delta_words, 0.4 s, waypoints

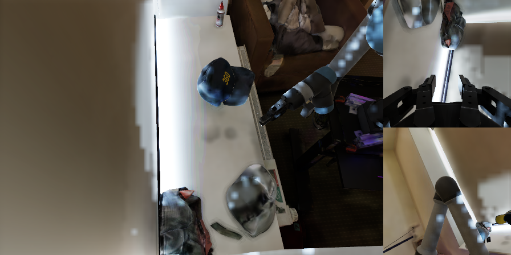R 279 822 453, -81 30 -51, -24 -95 -18, 36. Camera 975, 0 89 46, 100 0 0

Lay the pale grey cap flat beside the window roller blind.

R right 25 down 97 near 102 tipaway 4 ccw 20 tipright 6 open 1
